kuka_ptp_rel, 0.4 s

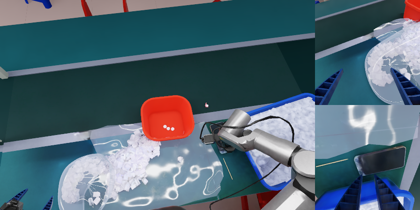R joints -74 -82 88 -99 101 -64 46, 367 -405 99, 6 -17 -98, 99 -9 7, 24. L joints 31 25 56 -124 -88 -77 -35, 251 418 207, 76 -31 -57, -40 -92 -4, 102. Camera 142 -36 1115, 42 -7 -90, -16 -99 0

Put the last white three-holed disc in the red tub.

R: PTP_REL {A1 -2.10, A2 19.06, A3 -0.28, A4 -3.57, A5 2.58, A6 -1.89, A7 13.32}
R: GRIP(23.7)
L: GRIP(102.2)
